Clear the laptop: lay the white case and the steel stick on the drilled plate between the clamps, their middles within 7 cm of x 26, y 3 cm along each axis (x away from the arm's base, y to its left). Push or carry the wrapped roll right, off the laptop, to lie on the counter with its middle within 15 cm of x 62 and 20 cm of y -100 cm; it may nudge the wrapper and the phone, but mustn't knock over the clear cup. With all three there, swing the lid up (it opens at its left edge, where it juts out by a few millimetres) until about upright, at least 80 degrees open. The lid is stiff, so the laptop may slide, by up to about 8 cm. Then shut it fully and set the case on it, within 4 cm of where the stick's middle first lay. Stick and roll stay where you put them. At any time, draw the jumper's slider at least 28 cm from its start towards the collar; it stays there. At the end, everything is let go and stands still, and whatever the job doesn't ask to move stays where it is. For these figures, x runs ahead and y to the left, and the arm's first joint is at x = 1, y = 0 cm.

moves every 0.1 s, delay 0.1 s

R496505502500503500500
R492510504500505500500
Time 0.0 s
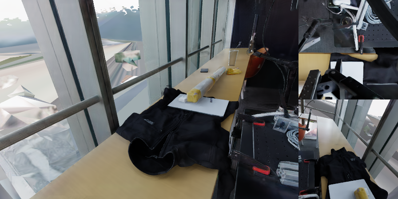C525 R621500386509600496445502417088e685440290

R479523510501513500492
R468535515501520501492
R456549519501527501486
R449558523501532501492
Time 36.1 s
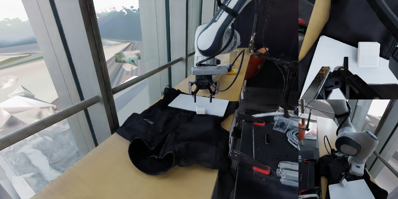C525 R560589413498599486402501521068e618445354

R498506502
R498503501
hold
hold
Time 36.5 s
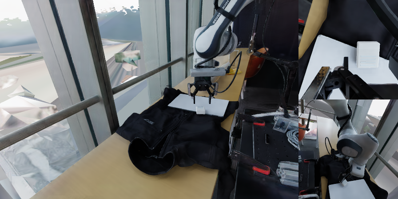C525 R559591414498599485402502521068e617447356

R500498500
R501498499
R501499499
R501499499
R501499499
R501499499
R501499499
R501499499
R501499499
R501499499
R501499499
R501499499
R501499499
R501499499
R501504499500501501500
R500509499
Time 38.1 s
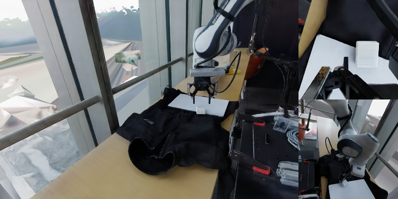C525 R559592414498599485402502521068e616447356

R499514500501502501500
R498518502
R497521504502502502500
R496520505502501502500
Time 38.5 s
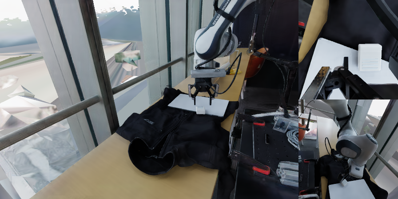C525 R560593413498599484403502523068e616447356

R495519505
R495518505
R495517506
R494516506
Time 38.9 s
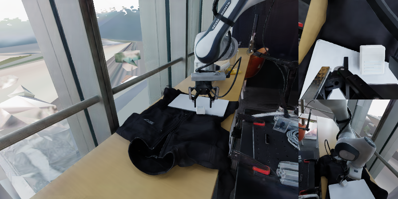C525 R560597413498599484403502524068e615449358

R494515506
R493512506
R493510506
R493509506
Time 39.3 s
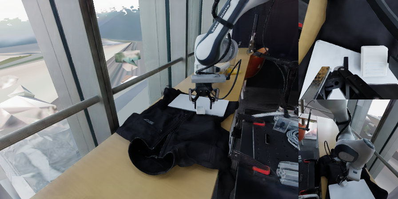C525 R561598413498599484403502524068e614450358

R493508506
R493507506502499502460
R494505505501499501460
R495503504501499501460
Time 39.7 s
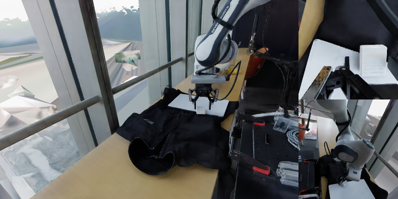C525 R560599413497599486403501524060e614450359

R496501503500499501460
R498500503500499501460
R498500502500499501460
R498500502500499500460
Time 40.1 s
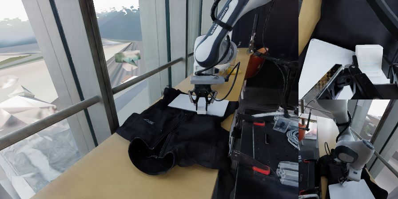C525 R559600414497599486403500524042e614451359

R499500502500499500460
hold
hold
hold
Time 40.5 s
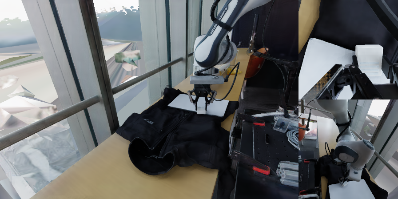C525 R559600414497599486403500524042e614451359

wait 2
R501496499
R502491497
R503477494
R505464490
R511451478
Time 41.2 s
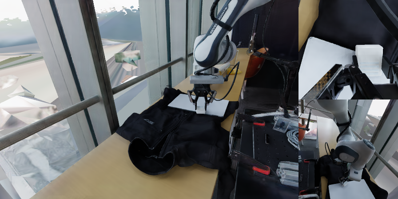C525 R558599415496599486403500523042e614450358

R517443466500498500490
R526451452500488499490
R531461441500478499490
R538474432500470498490
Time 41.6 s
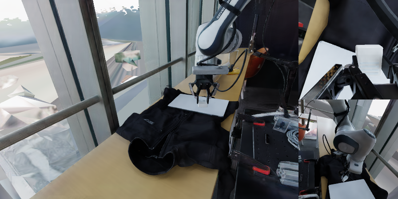C525 R559587409496599486401498517041e619443351

R542483427501466498490
R545488425501465498490
R544490426502464499490
R544490429503464500490
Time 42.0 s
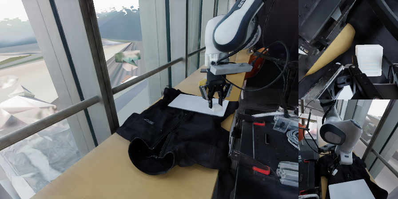C525 R567584388502598483401499484041e626436341

R543490431504464500490
R543490432504464501490
R542489432505464501490
R540491437505464502490
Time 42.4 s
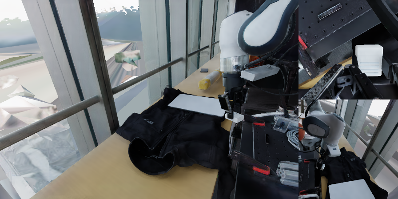C525 R577584367508598483414498450041e633431330

R539493441505464502490
R535501450504471502490
R531508457504478502490
R524522469503487503490
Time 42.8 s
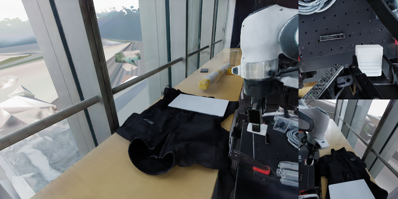C525 R585585349513598488435499424041e640429320

R518533477503494503490
R513534486502498502490
R508533491
R504528495
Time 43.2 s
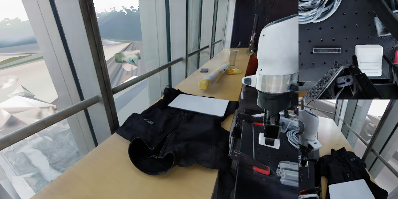C525 R590593342511599492443499418041e637429321

R502523497
R500516499
R499511501
R499506503
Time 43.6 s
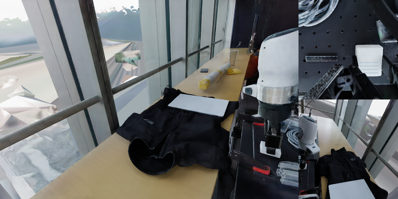C525 R591599340511599491443499418041e628432326

R500503504
R500501503
R500500503
R501499503
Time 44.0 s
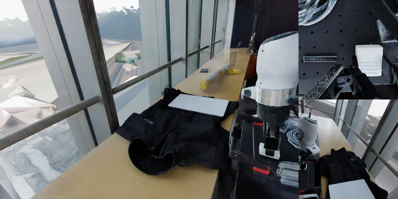C525 R590600340512599491443499418041e626433328

R501499503
R501499502
R502499502
R502500501
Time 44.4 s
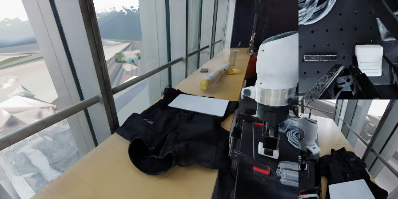C525 R590600341511599491442500418041e626433328

R503500500
R502500500
R502500499
hold
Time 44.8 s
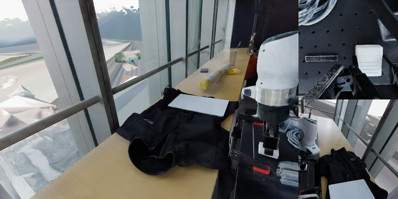C525 R591600341511599492442500419041e626433328

hold
hold
hold
R500499500500499500521
R500499500500499500521
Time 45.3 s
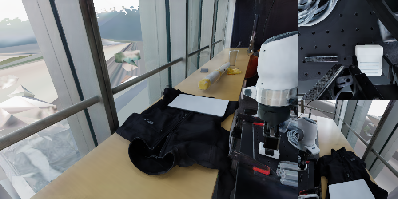C525 R591600341511599492442500419041e626433328

R500499500500500500521
R500499500500500500514
R500499500500500500505
hold
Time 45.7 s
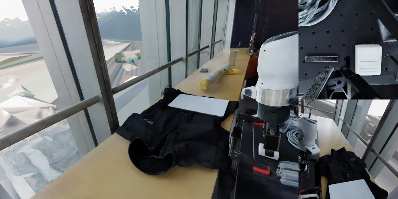C525 R591600341511599492442500419063e626433328

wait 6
R499489501
R497479502
R494460507
R491445512
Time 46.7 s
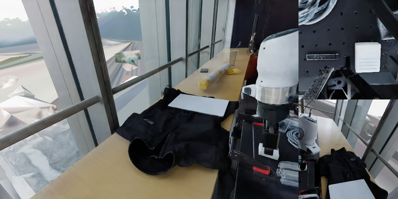C525 R590598342511599492441500419063e630432326

R486449525505498498500
R483459535511497496500
R486474534512498494500
R486488537513499492492
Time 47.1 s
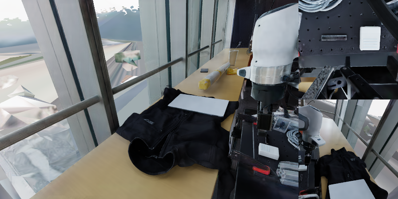C525 R586585349512599499443506418063e642428317

R484497539513499491492
R481502542514499491494
R483505529508500493500
R480508529508501493500
